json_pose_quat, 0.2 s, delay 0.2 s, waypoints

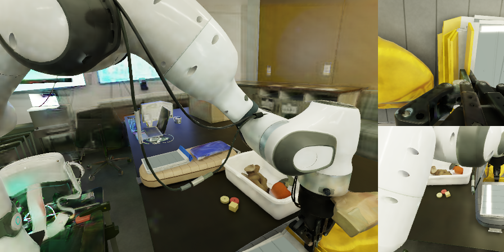R 673 -237 121, 0 -1 -100, -100 4 0, 4. Camera 299 -452 546, 34 89 -29, 92 -38 -7
{"arm": {"position": [0.673, -0.237, 0.121], "rotation": [0.004, 0.694, -0.720, 0.003], "gripper": 0.004}}

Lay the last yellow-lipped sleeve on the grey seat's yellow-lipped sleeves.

{"arm": {"position": [0.670, -0.236, 0.143], "rotation": [0.001, 0.695, -0.719, -0.001], "gripper": 0.027}}
